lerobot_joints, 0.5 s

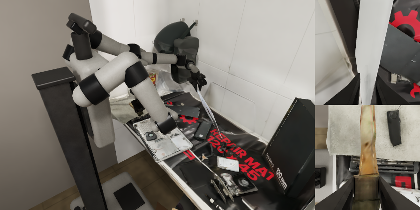R joints -25 26 -72 -124 1 66 -28, 266 118 100, -1 47 -88, 100 1 0, 33. L joints -55 -10 -28 -36 -50 0 -69, 636 -17 184, 18 -20 -96, -92 32 -24, 19. Camera -199 -740 802, 48 67 -56, 81 -58 0
{"right_j1.pos": -25.4, "right_j2.pos": 26.4, "right_j3.pos": -71.8, "right_j4.pos": -123.9, "right_j5.pos": 1.0, "right_j6.pos": 65.8, "right_j7.pos": -28.4, "right_grip.pos": 36, "left_j1.pos": -54.7, "left_j2.pos": -10.2, "left_j3.pos": -27.7, "left_j4.pos": -35.5, "left_j5.pos": -50.1, "left_j6.pos": 0.0, "left_j7.pos": -68.5, "left_grip.pos": 22}

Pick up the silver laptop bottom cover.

{"right_j1.pos": -21.0, "right_j2.pos": 9.7, "right_j3.pos": -74.8, "right_j4.pos": -113.1, "right_j5.pos": -1.5, "right_j6.pos": 71.4, "right_j7.pos": -24.5, "right_grip.pos": 20, "left_j1.pos": -54.7, "left_j2.pos": -10.2, "left_j3.pos": -27.7, "left_j4.pos": -35.5, "left_j5.pos": -50.1, "left_j6.pos": 0.0, "left_j7.pos": -68.5, "left_grip.pos": 22}
